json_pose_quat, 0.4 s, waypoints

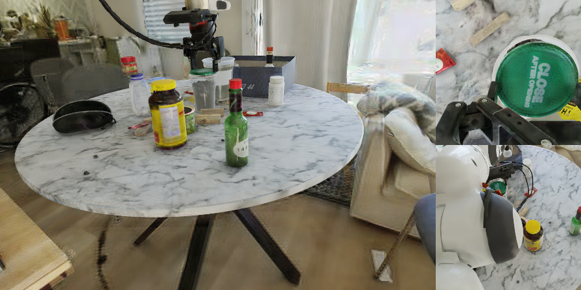R 730 -99 130, 0 0 -100, -4 100 0, 85. Camera 85 -659 280, 70 56 -44, 61 -79 -5
{"arm": {"position": [0.730, -0.099, 0.130], "rotation": [0.002, 0.018, -1.000, 0.001], "gripper": 0.085}}

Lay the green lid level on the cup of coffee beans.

{"arm": {"position": [0.729, -0.098, 0.122], "rotation": [0.002, 0.018, -1.000, 0.000], "gripper": 0.045}}
